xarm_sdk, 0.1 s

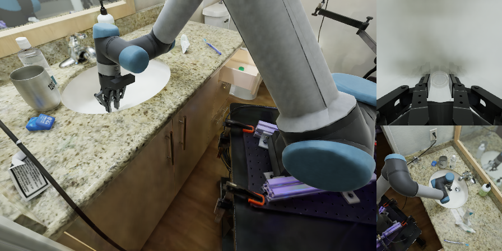R 663 -179 -120, 14 12 -98, 40 90 17, 29. Camera 297 349 372, 7 -69 -72, -99 -13 4
arm.set_servo_cartesian([662.9, -178.7, -120.5, 170.4, 4.8, 155.4])
arm.set_gripper_position(292)

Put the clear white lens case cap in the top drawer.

arm.set_servo_cartesian([660.7, -179.5, -107.9, 170.3, 4.7, 155.5])
arm.set_gripper_position(147)
